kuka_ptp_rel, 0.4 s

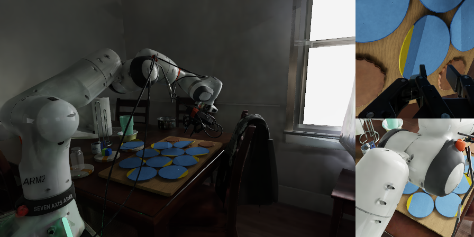R joints 10 59 -11 -55 41 105 -37, 750 178 95, -12 48 -87, -44 76 48, 35. Camera -123 -622 437, 69 69 -21, 70 -71 -4

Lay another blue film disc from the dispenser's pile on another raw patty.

PTP_REL {A1 10.07, A2 -5.88, A3 1.65, A4 -9.71, A5 -8.86, A6 10.30, A7 -18.43}
GRIP(37.7)
